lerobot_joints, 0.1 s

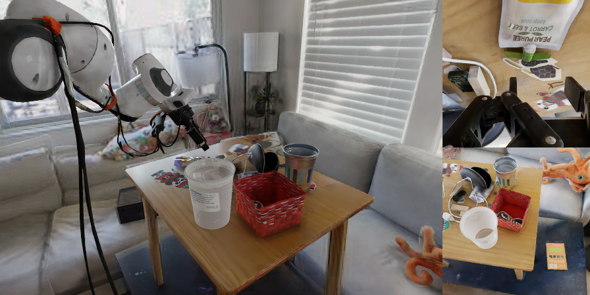R joints 16 21 8 -97 -39 131 81, 700 216 69, 44 -26 -86, 55 83 3, 57. Camera 135 -460 419, 64 67 -38, 71 -70 -3
{"j1.pos": 16.1, "j2.pos": 20.9, "j3.pos": 8.5, "j4.pos": -97.2, "j5.pos": -38.7, "j6.pos": 130.7, "j7.pos": 81.4, "grip.pos": 65}

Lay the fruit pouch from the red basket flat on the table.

{"j1.pos": 16.5, "j2.pos": 16.2, "j3.pos": 10.1, "j4.pos": -96.2, "j5.pos": -34.4, "j6.pos": 123.8, "j7.pos": 76.9, "grip.pos": 100}
